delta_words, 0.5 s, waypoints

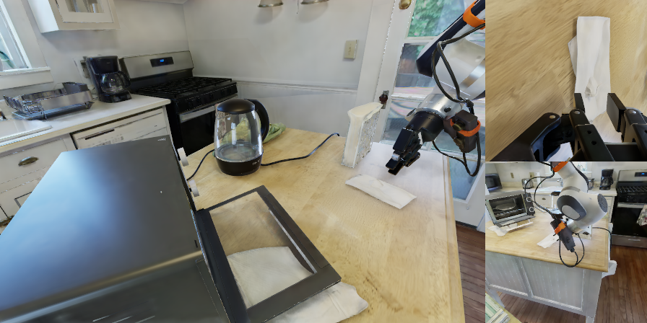R 394 336 562, -65 67 -36, -57 -74 -35, 30. Camera 383, -3 46 89, 100 5 0

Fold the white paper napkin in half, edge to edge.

R right 40 up 95 away 19 tipnear 1 ccw 1 tipright 1 open 1
